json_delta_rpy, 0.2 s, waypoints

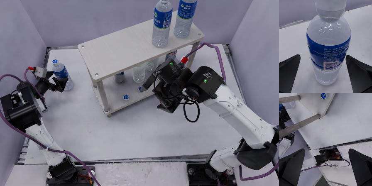R 206 -41 314, 49 32 -81, -46 -70 -55, 84. L 466 415 107, 89 -45 -1, -45 -89 2, 87. Camera -169 14 942, 53 -1 -85, -2 -100 0

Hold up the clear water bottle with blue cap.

{"right": {"position": {"x": -0.1, "y": -0.1, "z": 0.1}, "rotation": {"roll": 0.0, "pitch": 0.0, "yaw": -0.1}}, "left": {"position": {"x": 4.1, "y": -9.9, "z": -9.0}, "rotation": {"roll": 0.1, "pitch": -0.5, "yaw": -0.5}, "grip": 1.00}}
